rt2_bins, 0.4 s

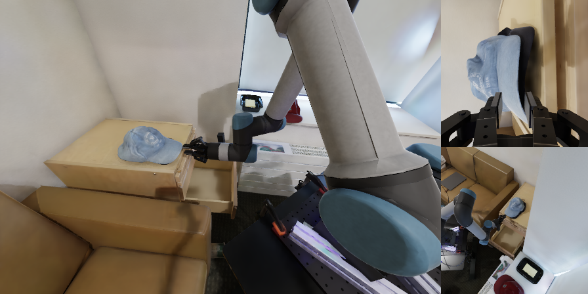R 573 229 48, 73 66 -19, -14 -13 -98, 26. Camera 73 411 500, 62 -45 -64, -55 -83 5

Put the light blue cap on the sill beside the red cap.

0 134 134 126 128 128 128 177
